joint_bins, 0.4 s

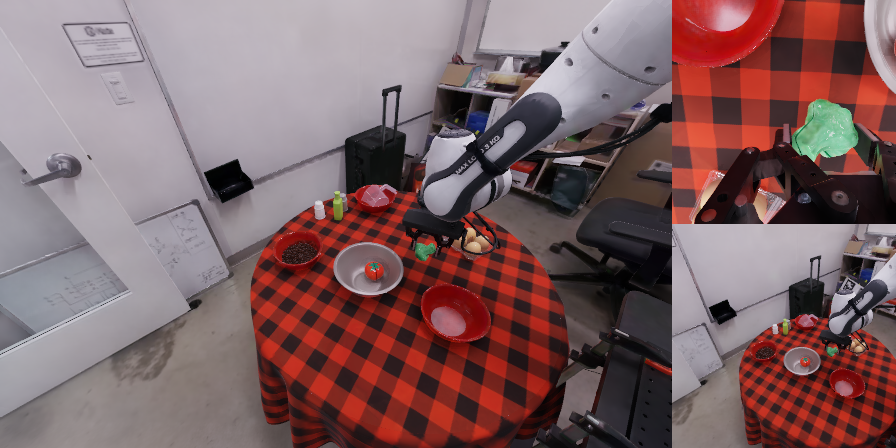R joints -6 41 -4 -111 5 154 58, 602 -109 93, 1 0 -100, 95 30 1, 56. Camera 359 437 644, 59 -51 -63, -68 -73 -5

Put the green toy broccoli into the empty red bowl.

130 128 126 128 130 128 127 48
